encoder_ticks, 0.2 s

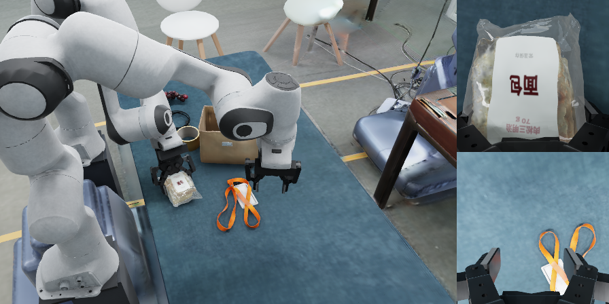R joints -3 -5 -3 -131 -1 126 60, 499 -309 241, 0 0 -100, -93 37 0, 60. L joints -28 15 -18 -149 -118 166 104, 287 -51 18, 7 -48 -87, -98 -22 4, 80. Camera 207 -906 1020, 20 68 -70, 96 -29 0
2015,1997,2009,557,2042,3486,2734,60,1727,2223,1849,356,703,3934,3226,80

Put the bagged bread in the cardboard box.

2015,1997,2009,557,2042,3486,2734,60,1724,2223,1851,356,703,3932,3225,80
